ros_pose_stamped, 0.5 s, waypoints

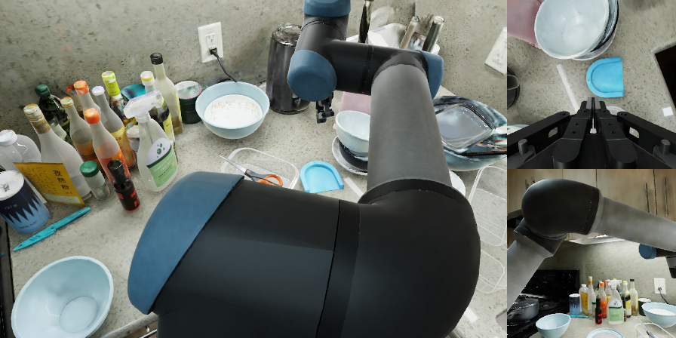R 664 -391 224, 9 -17 -98, -94 30 -14, 1. Camera 143 2 766, 60 -26 -76, -39 -92 0
pose: {position: {x: 0.6642, y: -0.3910, z: 0.2238}, orientation: {x: 0.582, y: -0.808, z: 0.097, w: 0.015}}
gripper: {position: 0.0013}

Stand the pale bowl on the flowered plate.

pose: {position: {x: 0.5985, y: -0.5166, z: 0.2041}, orientation: {x: 0.527, y: -0.848, z: 0.008, w: -0.056}}
gripper: {position: 0.0341}
